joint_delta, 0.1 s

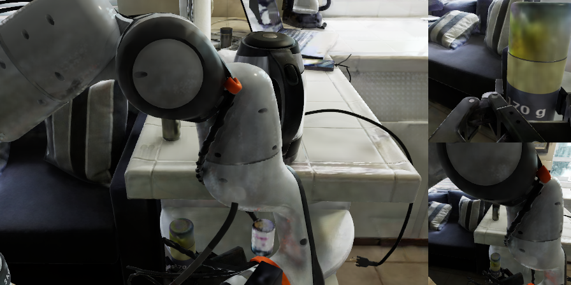R joints -47 58 -12 -119 68 87 0, 340 -148 106, 52 84 -13, 85 -53 0, 54. Camera -187 -509 753, 77 41 -49, 47 -88 0

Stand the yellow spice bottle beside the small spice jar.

R487447464489412434513460
